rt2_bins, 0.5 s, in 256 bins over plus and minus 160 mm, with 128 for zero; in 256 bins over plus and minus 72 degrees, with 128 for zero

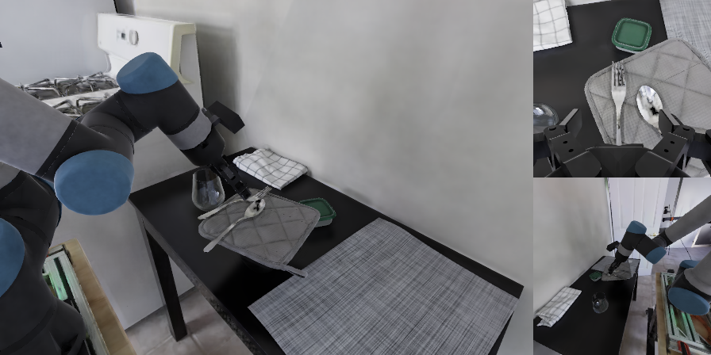R 414 17 175, 49 -7 -87, -15 -99 -1, 85. Camera 114 -427 527, 56 64 -53, 76 -65 1

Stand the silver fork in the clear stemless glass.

0 128 129 128 128 127 129 0
